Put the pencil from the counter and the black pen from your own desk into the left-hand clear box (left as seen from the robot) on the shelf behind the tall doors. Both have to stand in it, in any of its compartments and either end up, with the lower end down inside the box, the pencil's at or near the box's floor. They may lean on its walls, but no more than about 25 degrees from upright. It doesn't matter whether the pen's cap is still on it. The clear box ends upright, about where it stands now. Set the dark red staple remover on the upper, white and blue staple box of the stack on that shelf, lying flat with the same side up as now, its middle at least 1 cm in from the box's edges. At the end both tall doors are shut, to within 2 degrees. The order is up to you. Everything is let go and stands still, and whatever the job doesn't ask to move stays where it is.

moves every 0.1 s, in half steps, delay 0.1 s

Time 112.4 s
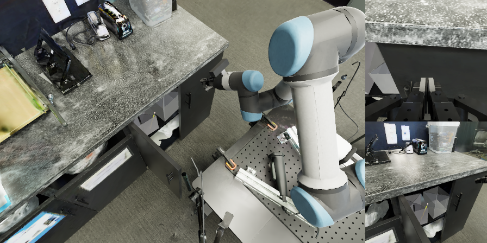C563 R528726416445568548565500576001

R503494499
R502496501
hold
hold
hold
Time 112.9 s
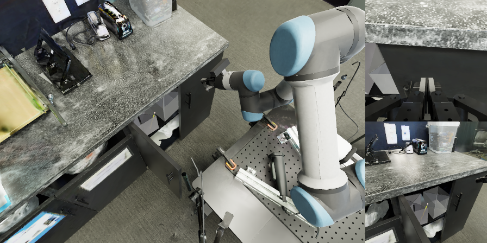C563 R529725416444568548565500576001

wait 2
R490502497497502501499
R468500483492502505499
R431500463484502507499
R390496435473504509499
R347494405465504511499
R313488372456506511499
R287484338449508511499
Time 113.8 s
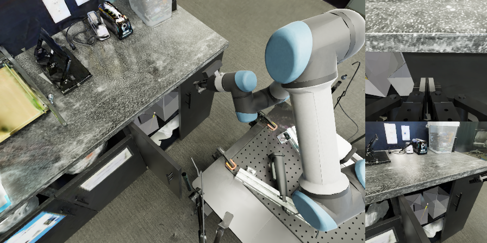C563 R517725410442570542566510574001

R329484365458506507499
R321480340455508505499
R318474314454510502499
R355478346464508501499
R348474316461510499499
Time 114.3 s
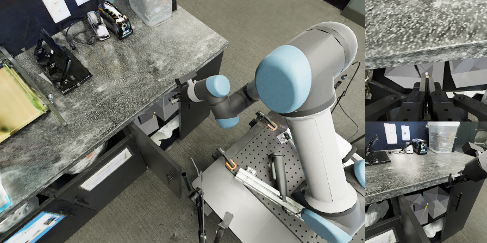C563 R489722387441576527568530567001

R350468296460510497499
R382474332467508496499
R384470314466510494499
R392468308467510492499
R400466303470510491499
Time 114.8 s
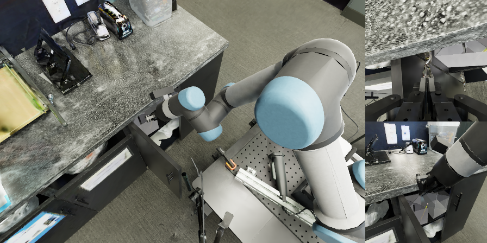C563 R469718360443581515572541556001

R414468319473510491499
R436474356479508492499
R459482402487504494499
R475488440492502498499
R486492468
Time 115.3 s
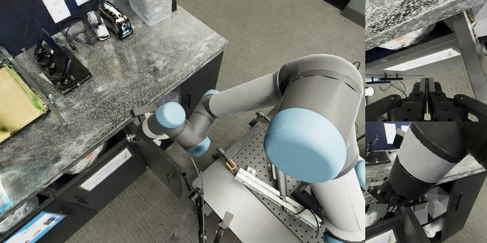C563 R458715337447584507576544547001

R492496483
R496496491
R497498493
R499498495
R498498496
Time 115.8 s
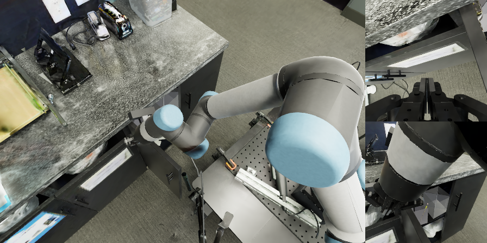C563 R457714334447585506576545547001

hold
hold
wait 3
R501506503499504497499
R500516504497510493499
R499532506493522484499
